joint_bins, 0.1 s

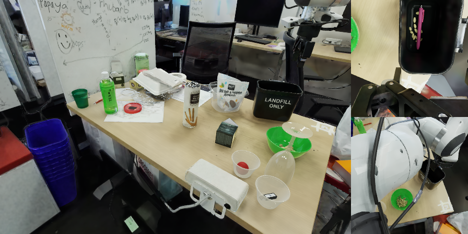R joints -18 39 -24 -82 17 116 97, 580 -422 277, 1 1 -100, 61 -80 0, 88. Camera 258 521 527, 65 -55 -53, -63 -77 2

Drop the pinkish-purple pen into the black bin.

done
